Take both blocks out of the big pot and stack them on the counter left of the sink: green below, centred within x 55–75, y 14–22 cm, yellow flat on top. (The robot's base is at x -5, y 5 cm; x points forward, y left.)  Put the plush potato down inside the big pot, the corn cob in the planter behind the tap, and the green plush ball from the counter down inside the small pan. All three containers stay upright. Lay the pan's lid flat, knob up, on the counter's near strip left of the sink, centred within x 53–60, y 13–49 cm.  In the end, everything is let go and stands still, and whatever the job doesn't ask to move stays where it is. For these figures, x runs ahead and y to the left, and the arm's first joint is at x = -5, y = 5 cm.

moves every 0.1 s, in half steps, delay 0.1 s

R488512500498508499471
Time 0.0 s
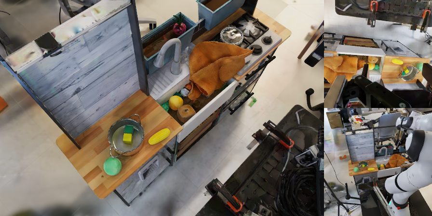C563 R578617342481598490440480423089e636523242

R478526501497516498471
R458548500494528499474
R440564503492536498484
R444562503493534496494
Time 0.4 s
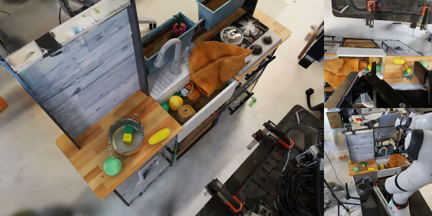C563 R575620342481598489434479428063e634522244

R441566504493536496500
R438568506493540496500
R446558504494536499500
R443562505492538498500
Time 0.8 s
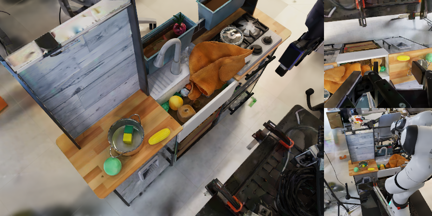C563 R567630342481597488422478441060e628521249

R439566505492542498500
R446556504494538499500
R441562504493538496500
R439566505493542496500
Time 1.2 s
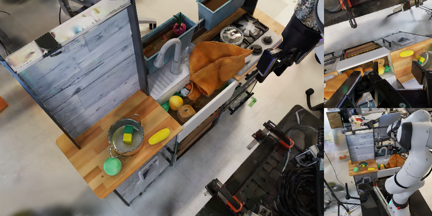C563 R559639342481597487413477457060e621521255

R445558506493536496500
R442562507493538496500
R438564509492542498500
R443554512494538499500
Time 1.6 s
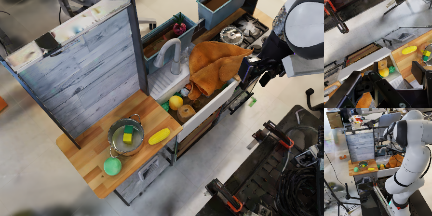C563 R552648341480597487406478475060e614522261

R438558513492538498500
R435564514493540496500
R439556515493536496500
R438562513493538496500
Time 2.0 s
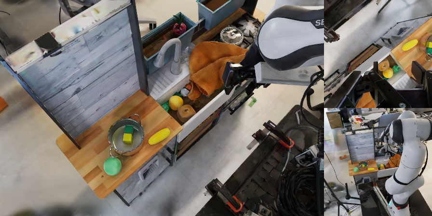C563 R545655341479597487403478491060e608524266

R433566513491542495500
R441556513493538496500
R438562513493538496500
R432566515491540495500
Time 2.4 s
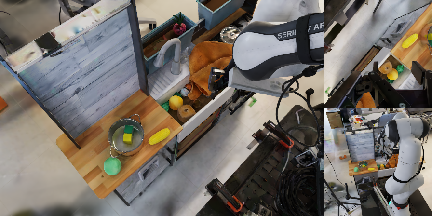C563 R537666341479597486403481512060e598528273

R439556515493536496500
R435562514493538496500
R431566514491542495500
R439558512493538496500
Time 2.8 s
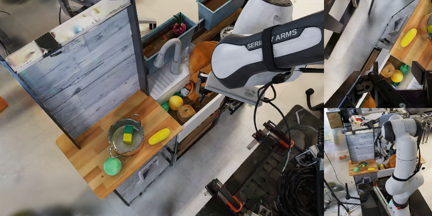C563 R529674342479597485406484530060e590532278

R435564514493538496500
R432568515493542496500
R439560515492536498500
R436564512493538496500
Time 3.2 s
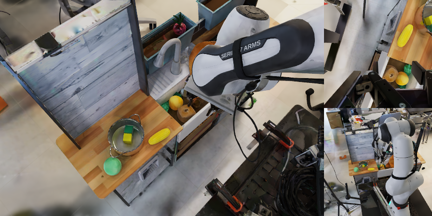C563 R521683342479597485413488547060e582538282

R432568512491542495500
R439558512493538496500
R433564513493538496500
R431568514492542498500
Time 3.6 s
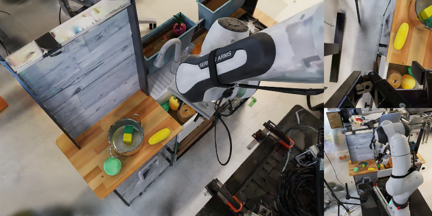C563 R514692342479596484422493562060e574546286

R438560513492538498500
R439562512495534497500
R444558510495532497500
R447552510497530498500
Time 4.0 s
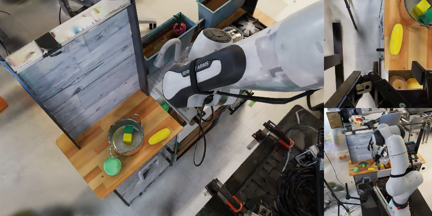C563 R506701342478596484434498575060e568553288

R453546508497526498500
R466532510498518499500
R473526509500512500500
R479522508499508502500
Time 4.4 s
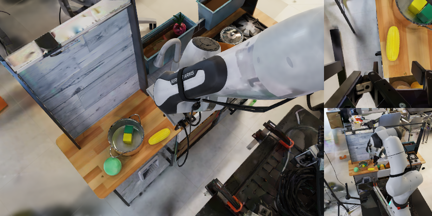C563 R502707342478596484441501581060e563559289

R481520505501506503500
R482520503501506503500
R483520501
R483520501
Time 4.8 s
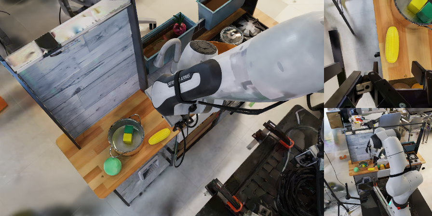C563 R500710343478596484443501582060e562562290

R482520503
R483514504
R487508506
R490504505
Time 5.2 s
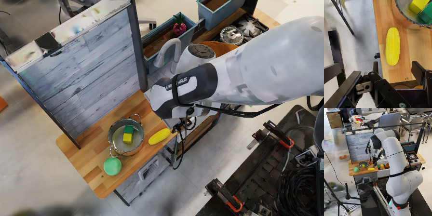C563 R500713342478596484443501582060e561564290

R490500505
R490500505
R490500505
R491500504
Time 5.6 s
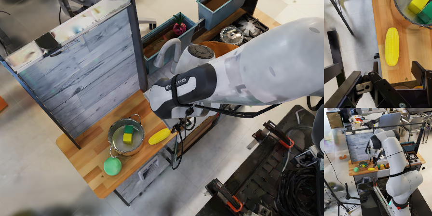C563 R499713342478596484443501582060e561564290

R493500503
hold
hold
hold
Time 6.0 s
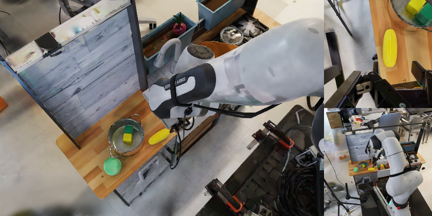C563 R498713343477596485444500583060e560565291

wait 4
R498520499
R496542500
R490564496
R487576494
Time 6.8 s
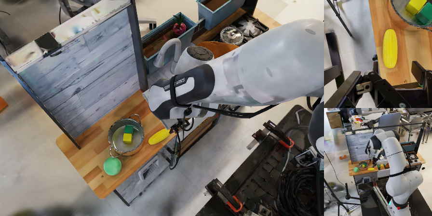C563 R498715342477596485445500583060e560567291

R486574496
R485564498
R487542502
R488532504
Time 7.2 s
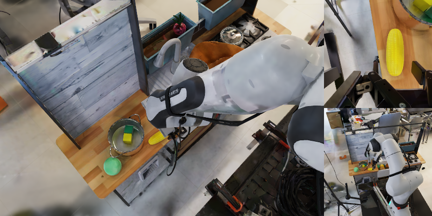C563 R497725341478596484445501584060e557574293

R488524504
R489522503
R492518502
R494518501
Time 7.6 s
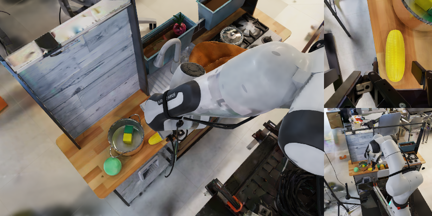C563 R495730341477596485445501584060e556578294

R494518501
R496518500
R496518500
R496514500
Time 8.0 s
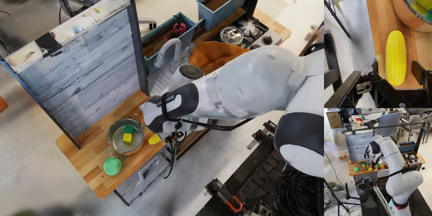C563 R494732340477596485445501584060e555580294

R496508502
R498504503
hold
hold
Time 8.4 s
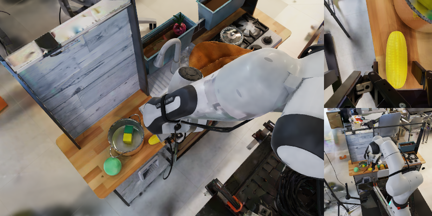C563 R494733340477596485445501584060e555581294

hold
hold
hold
R502500501500496500460
R500500500500498500460
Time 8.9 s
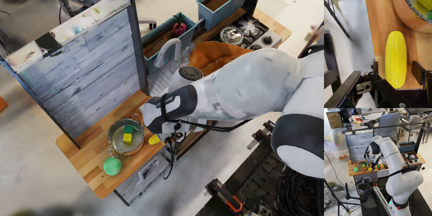C563 R494733340477596485445500583059e555582294

R500500500500498500460
R501500498500500500460
R501500498500500500462
R501500498498500499468
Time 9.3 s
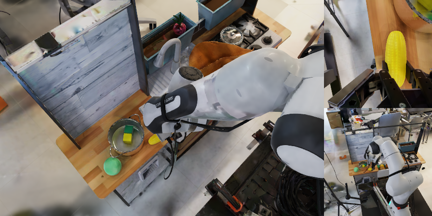C563 R494733341477596485444500583032e555582294

R501500498498500499468
R501500498498500499468
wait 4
R502482492
R503466488
R504428486
R504390486
R513354498506494499490
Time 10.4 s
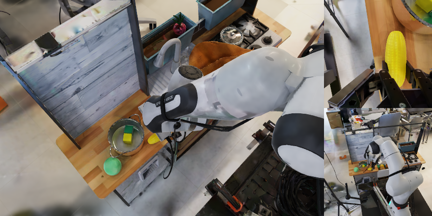C563 R493731341476596485444499583032e556579294

R523332509510488499490
R536328529516478500490
R548334544521470501490
R554346557525464501490
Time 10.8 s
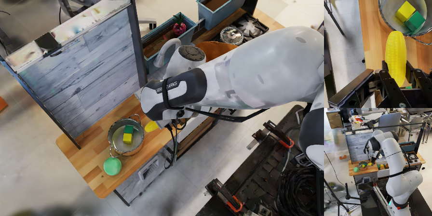C563 R492711347475596490439492579032e559567290

R556354562527460502490
R551366569528458503490
R546372575530456504490
R538384587530456504490
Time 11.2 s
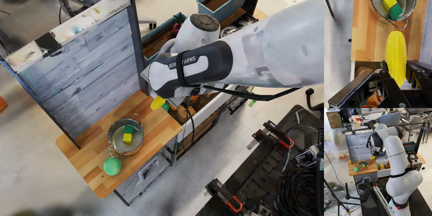C563 R496691361474596500426480564032e566555288

R531394599532456501490
R523414596531460500490
R510432591529464499490
R502446585526468500490
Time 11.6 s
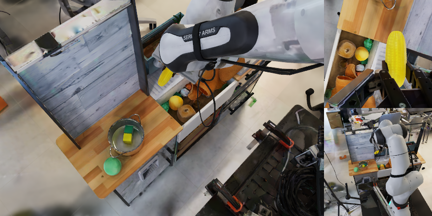C563 R500677377471595509415470544032e571551289

R497462562519476500490
R494470567517480499490
R492476577517480499490
R490478590518478497490
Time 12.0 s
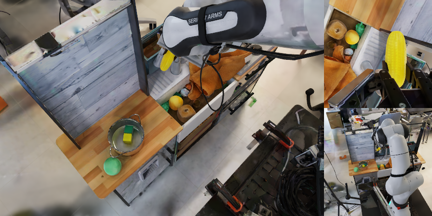C563 R501671386470594514411467532032e573551291

R490486574515482498490
R490490578515480498490
R487492583517478499490
R483490593520474498490
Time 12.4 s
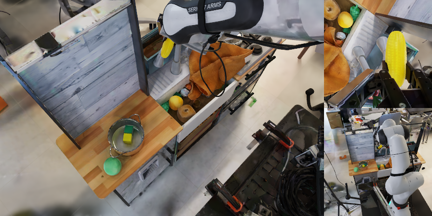C563 R500667398469593520409465521032e573555296

R485492575514480499490
R484502579518476497490
R482510583524470496490
R481512573523472497490
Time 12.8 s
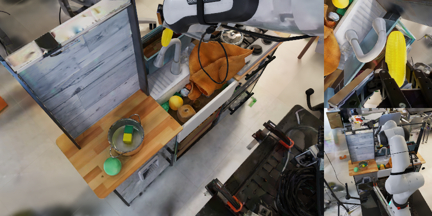C563 R500667410467591525407465508032e573561301

R481524573523476497490
R479530572522480499490
R477530568522482499490
R478528562520484498490
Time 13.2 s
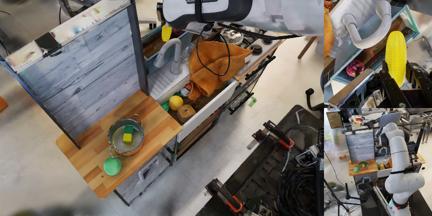C563 R499670418466590528406466494032e573568306

R480520551517488499490
R479516541513492501490
R480512532511496502490
R481510528508496502490
